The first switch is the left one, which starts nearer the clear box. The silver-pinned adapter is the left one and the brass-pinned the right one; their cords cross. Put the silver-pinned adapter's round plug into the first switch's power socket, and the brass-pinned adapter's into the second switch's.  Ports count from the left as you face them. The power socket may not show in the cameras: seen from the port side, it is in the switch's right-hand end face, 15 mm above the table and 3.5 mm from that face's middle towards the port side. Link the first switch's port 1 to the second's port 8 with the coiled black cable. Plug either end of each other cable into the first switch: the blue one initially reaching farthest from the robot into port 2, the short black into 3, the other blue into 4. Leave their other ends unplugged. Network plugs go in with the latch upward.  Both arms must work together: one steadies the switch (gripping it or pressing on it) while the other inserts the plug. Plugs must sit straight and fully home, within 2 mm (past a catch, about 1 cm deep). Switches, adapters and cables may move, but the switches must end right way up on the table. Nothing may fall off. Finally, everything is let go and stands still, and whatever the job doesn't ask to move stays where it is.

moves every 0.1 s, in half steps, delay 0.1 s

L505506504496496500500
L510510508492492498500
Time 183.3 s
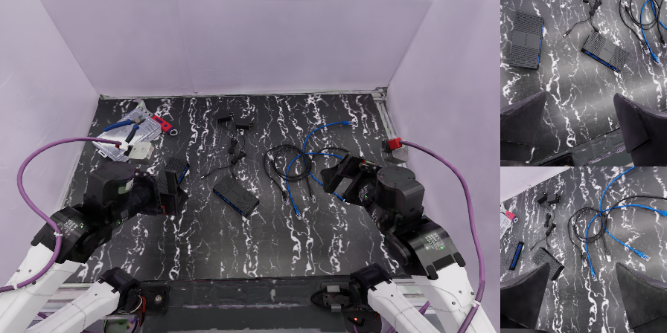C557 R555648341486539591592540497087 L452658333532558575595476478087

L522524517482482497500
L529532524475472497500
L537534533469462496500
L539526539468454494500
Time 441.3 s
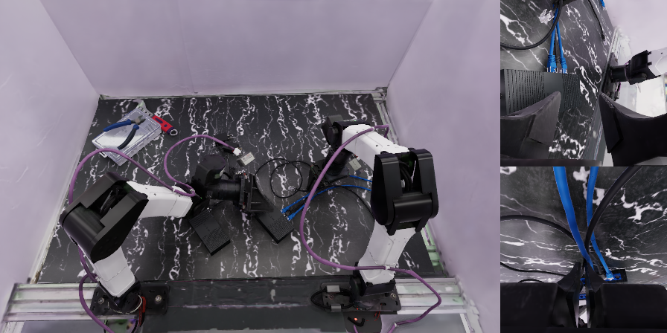C557 R549702358488599491542497409005 L515688338595530511531417454049

R496474490495440529496 L528478530475444483500
R491470494493442530496 L526482533473442484500
R490468495495444529496 L525486532472442485500
R491468496495454527496 L523490533472442485500
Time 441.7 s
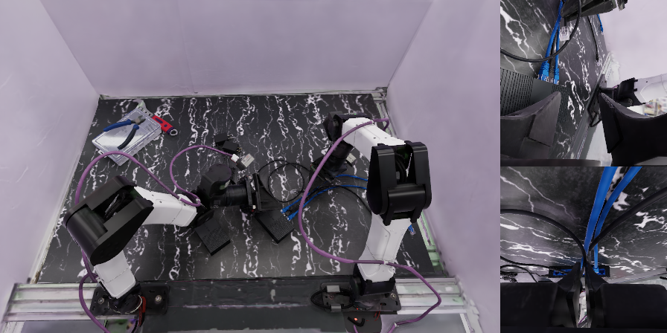C557 R548701358481597483564499423005 L521687339592530526536410475049

R494470494495464522496 L520490532472442485500
R496474493496476517496 L517490534474442485500
R499478494499486513496 L512488535477446486500
R500482496499492510496 L510486534483452487500
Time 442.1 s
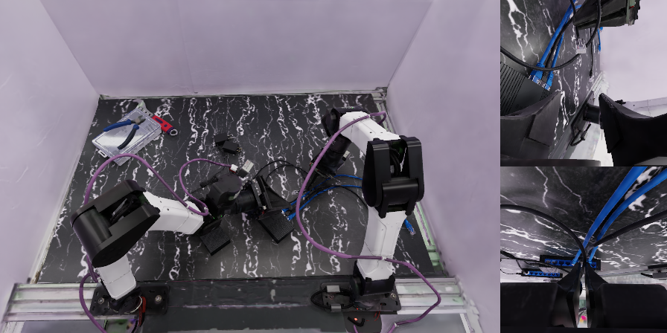C557 R547699358477595477576503435005 L525688339586533540537407497049

R499482498501496509496 L507486533484456489500
R498482501503496508496 L508484532484458489500
R499484503501498506496 L511480533485460488500
R500488504 L511476533490464487500
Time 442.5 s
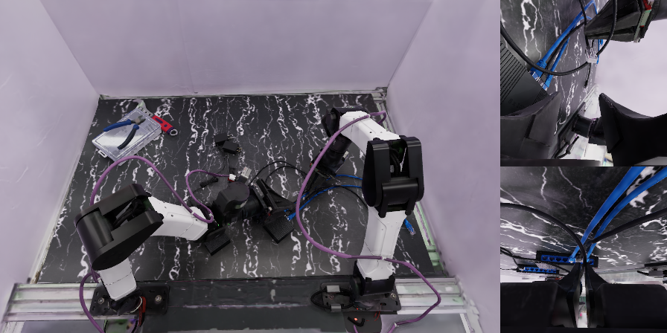C557 R547698357475594475577504437005 L527690339579538548535408514049

R502492503 L508476532493468488500
R501496502 L504478528496476490500
L501476528502480492500
L500474526505486492500
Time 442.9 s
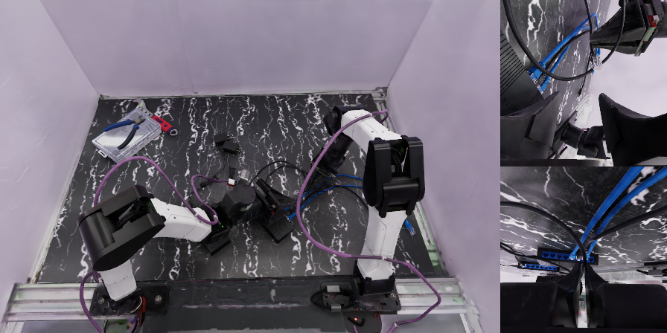C557 R547697357474593476577505437005 L529690340574540553532408524049

L502474522507488493500
L502472522509490492500
L504472521509490492500
L503472520509492492500
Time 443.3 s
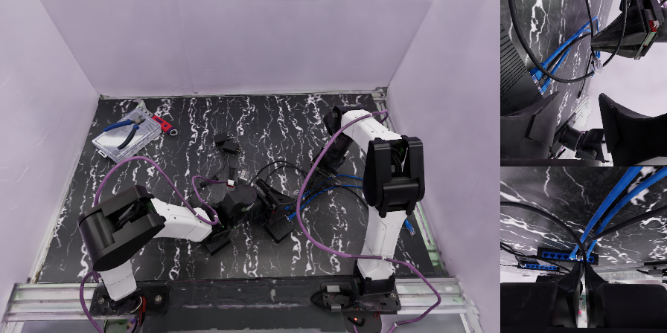C557 R547697357474593476577505437005 L528691341573541555532409526049

L504474514507494493500
L504480510506496494500
L502486503504498495500
L503490501
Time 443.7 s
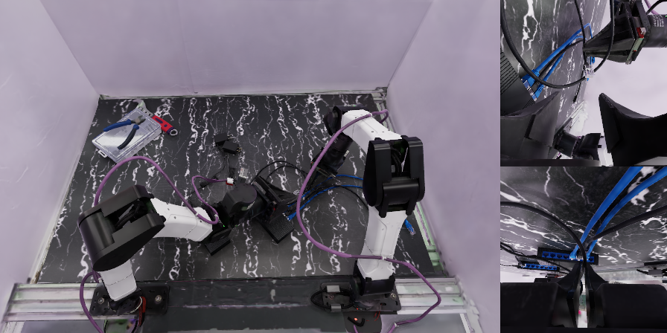C557 R547697358474593476577505437005 L529688344572538559529407524049

L502496499
hold
hold
L498502497
